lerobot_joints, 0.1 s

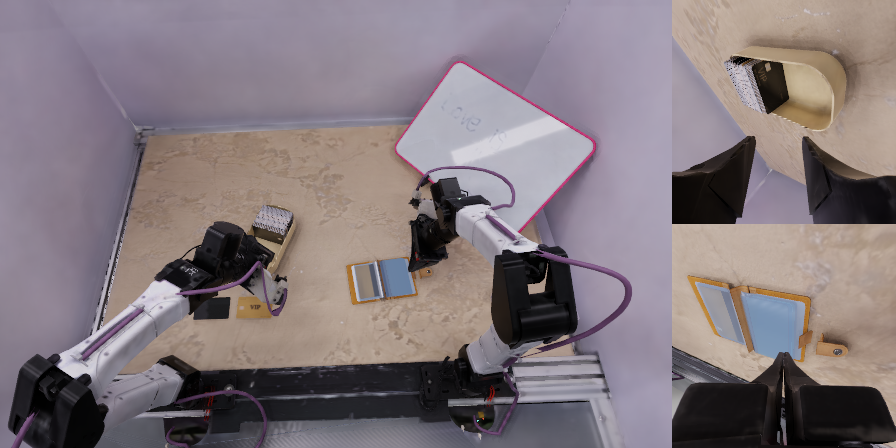R joints 6 95 58 -45 -22 5, 262 -211 50, 7 38 -92, 7 -92 -37, 0. L joints -30 67 41 -26 2 94, 289 172 116, 50 -34 -80, -65 46 -60, 50. Camera -86 -27 938, 47 0 -88, -4 -100 -2
{"right_j1.pos": 6.4, "right_j2.pos": 94.8, "right_j3.pos": 57.8, "right_j4.pos": -45.0, "right_j5.pos": -21.9, "right_j6.pos": 4.5, "right_grip.pos": 0, "left_j1.pos": -30.2, "left_j2.pos": 67.1, "left_j3.pos": 41.3, "left_j4.pos": -26.5, "left_j5.pos": 1.9, "left_j6.pos": 94.4, "left_grip.pos": 56}

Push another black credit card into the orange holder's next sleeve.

{"right_j1.pos": 6.4, "right_j2.pos": 94.8, "right_j3.pos": 57.8, "right_j4.pos": -45.0, "right_j5.pos": -21.9, "right_j6.pos": 4.5, "right_grip.pos": 0, "left_j1.pos": -26.7, "left_j2.pos": 74.4, "left_j3.pos": 45.2, "left_j4.pos": -20.6, "left_j5.pos": 6.4, "left_j6.pos": 103.6, "left_grip.pos": 56}
